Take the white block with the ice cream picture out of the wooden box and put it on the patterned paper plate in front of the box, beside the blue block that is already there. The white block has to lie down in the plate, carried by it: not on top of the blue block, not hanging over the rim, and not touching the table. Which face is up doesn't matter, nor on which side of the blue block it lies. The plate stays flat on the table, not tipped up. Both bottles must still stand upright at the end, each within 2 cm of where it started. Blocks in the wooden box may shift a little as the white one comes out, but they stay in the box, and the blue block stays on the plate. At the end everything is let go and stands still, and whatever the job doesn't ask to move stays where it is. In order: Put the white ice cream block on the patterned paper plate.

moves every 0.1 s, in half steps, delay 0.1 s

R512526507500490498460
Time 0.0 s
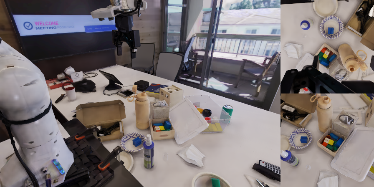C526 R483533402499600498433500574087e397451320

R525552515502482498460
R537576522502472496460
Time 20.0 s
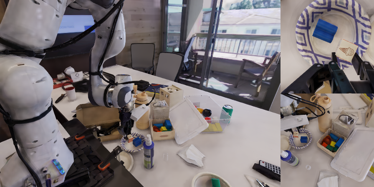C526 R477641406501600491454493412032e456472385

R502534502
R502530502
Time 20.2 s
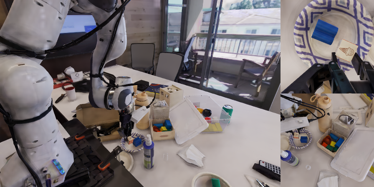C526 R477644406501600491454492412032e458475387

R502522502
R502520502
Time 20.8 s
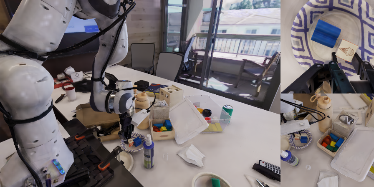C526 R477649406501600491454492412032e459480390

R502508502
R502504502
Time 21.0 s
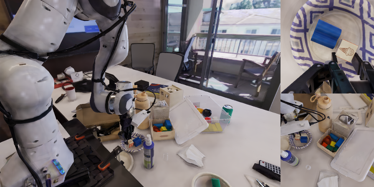C526 R477649406501600491454492412032e459481391

hold
hold
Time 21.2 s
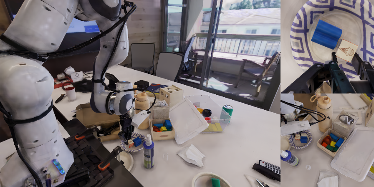C526 R477650406501600491454492412031e459481391

hold
hold
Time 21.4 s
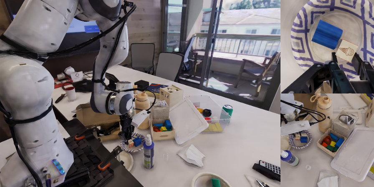C526 R477650406501600491454492412031e459481391

R500500500500500500514
R500500500500500500508
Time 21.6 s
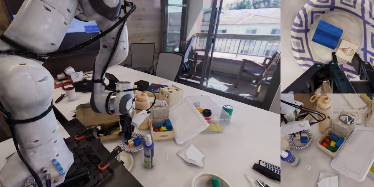C526 R477650406501600491454493412031e459481391

R500500500500500500508
hold
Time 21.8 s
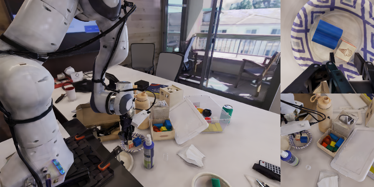C526 R477650406501600491454493412040e459481391

hold
hold
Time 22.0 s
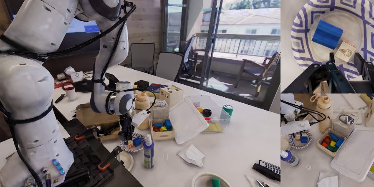C526 R477650406501600491454493412039e459481391

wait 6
R500488500
R500476500
R500442500
R500408498
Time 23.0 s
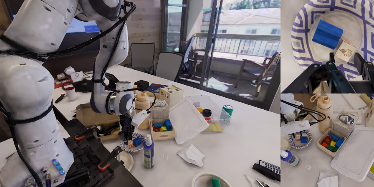C526 R477650406501600491454493412039e459481391

R496370494
R491342487
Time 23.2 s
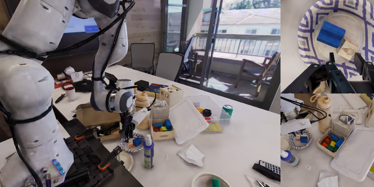C526 R478646408503600492453494412039e458477389

R487368481
R487404475
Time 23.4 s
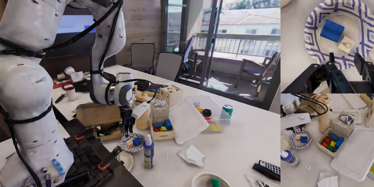C526 R479637409502600492452494412039e455470382

R486444471496496504500
R483474473496496504500
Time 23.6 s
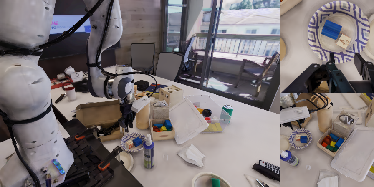C526 R479630409503600493452495412039e452464377

R485486477496496504500
R489488479496496504500
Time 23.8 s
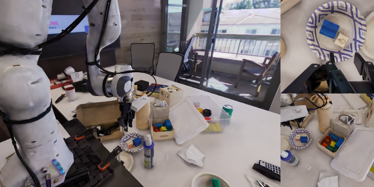C526 R478629408503600492452494412039e452463375

R493488484
R499486490
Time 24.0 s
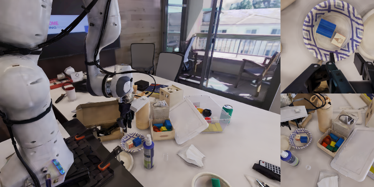C526 R477629407502600491453493412039e452463375

R500490496
R500494500
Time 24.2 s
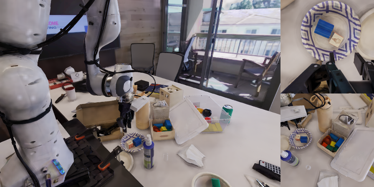C526 R477628406501600491454492412039e451462373

hold
hold
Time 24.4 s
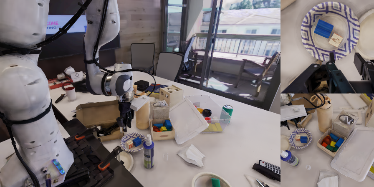C526 R477627406502600491454492412039e451461373

R500504502
R500504502
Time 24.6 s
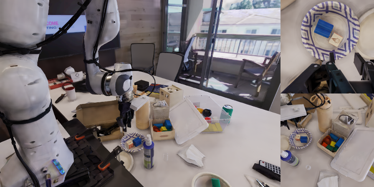C526 R477627406502600491454492412039e451461372

R500504502
R500504502
R500504502
R500504502
R500504502
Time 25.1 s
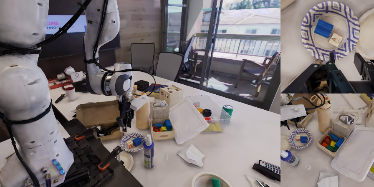C526 R477627406501600491454492412039e451461372

R500504502
R500504502
R500504502
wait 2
R502502504
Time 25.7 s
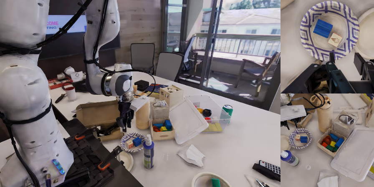C526 R477627406501600490454492412039e451461373

R502500504
R502500504
R504500504
hold
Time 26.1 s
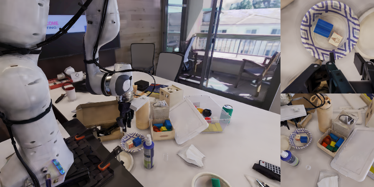C526 R477627406501600490454492412039e451461373

done
